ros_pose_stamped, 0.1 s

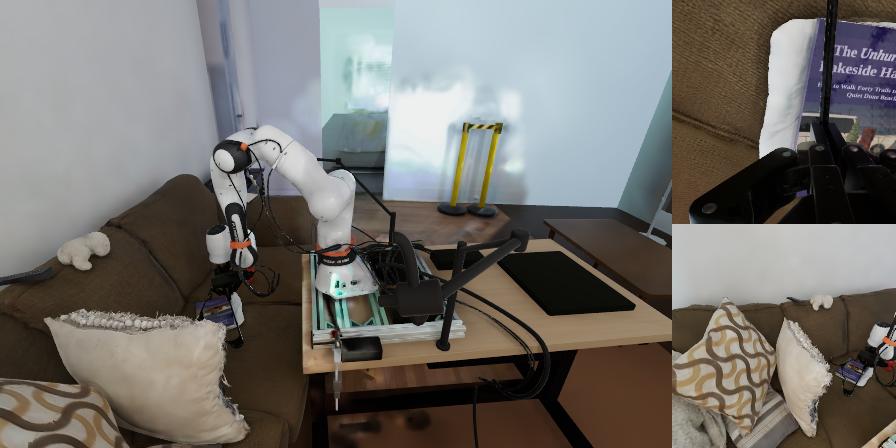R 435 -201 119, 3 -10 -99, 92 38 -1, 6. Camera 77 950 992, -8 -90 -43, -100 9 0
pose: {position: {x: 0.4355, y: -0.2013, z: 0.1188}, orientation: {x: 0.555, y: 0.830, z: -0.032, w: 0.039}}
gripper: {position: 0.0063}

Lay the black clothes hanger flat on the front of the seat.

pose: {position: {x: 0.4176, y: -0.2311, z: 0.1326}, orientation: {x: 0.567, y: 0.822, z: 0.005, w: 0.057}}
gripper: {position: 0.0001}
